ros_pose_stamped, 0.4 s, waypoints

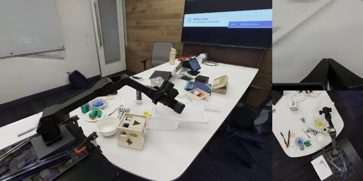R 654 -238 152, 78 -20 -58, -25 -97 0, 0. Camera -58 -579 638, 64 63 -45, 69 -72 -2
pose: {position: {x: 0.6541, y: -0.2380, z: 0.1524}, orientation: {x: 0.883, y: -0.113, z: 0.452, w: 0.058}}
gripper: {position: 0.0000}

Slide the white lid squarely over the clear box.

pose: {position: {x: 0.6540, y: -0.2371, z: 0.1470}, orientation: {x: 0.883, y: -0.114, z: 0.452, w: 0.060}}
